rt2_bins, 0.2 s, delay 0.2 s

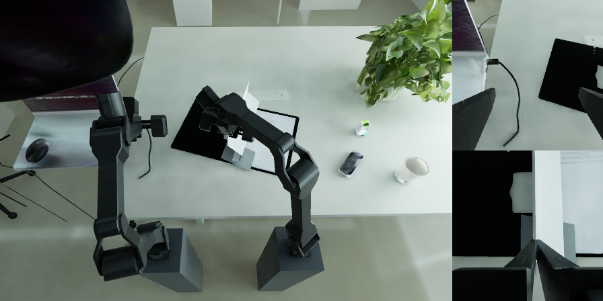R 362 -9 165, 44 -10 -89, -31 -95 -4, 0. L 319 267 276, 77 1 -64, 0 -100 -1, 86. Camera -191 2 876, 55 0 -83, -1 -100 -1

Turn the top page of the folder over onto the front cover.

0 130 134 124 125 128 128 253 128 128 128 128 128 128 0
